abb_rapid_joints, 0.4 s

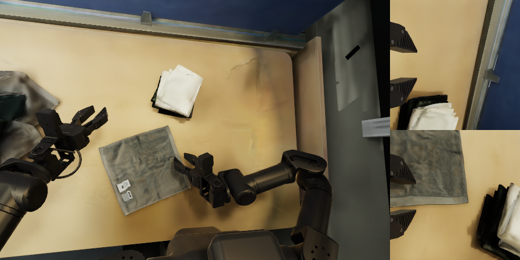R joints -62 -41 110 -138 -101 -9 -70, 276 26 48, 44 37 -82, 33 -92 -23, 43. L joints -39 106 -59 -124 113 14 1, 450 340 175, 65 -38 -66, -16 -91 37, 42. Camera 306 215 1018, 9 -25 -96, -2 -97 25
T_ROB_R: MoveAbsJ [-62.0,-41.2,109.6,-138.5,-100.7,-8.8,-70.1], vmax, fine, tool0;
T_ROB_R: g_MoveTo 42.6;
T_ROB_L: MoveAbsJ [-39.4,106.5,-59.3,-123.8,113.3,14.4,0.7], vmax, fine, tool0;
T_ROB_L: g_MoveTo 41.6;

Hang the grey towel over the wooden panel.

T_ROB_R: MoveAbsJ [-59.4,-39.6,109.3,-135.6,-99.0,-8.0,-70.3], vmax, fine, tool0;
T_ROB_R: g_MoveTo 43.2;
T_ROB_L: g_MoveTo 42.7;
